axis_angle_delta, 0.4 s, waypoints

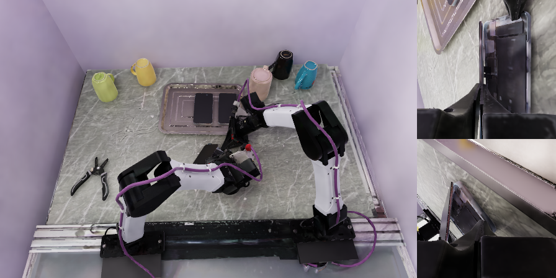R 331 -19 19, 3 71 -70, -3 -70 -71, 0. L 257 38 61, 84 11 -53, -40 -53 -75, 3. Camera -187 61 965, 51 -2 -86, -7 -100 -2

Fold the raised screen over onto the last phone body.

right position: 0.0 0.0 0.0; rotation: -0.79 -0.55 -0.25 0.6
left position: 0.3 -1.6 0.2; rotation: 0.18 -0.98 0.01 4.7; gripper: 0.0
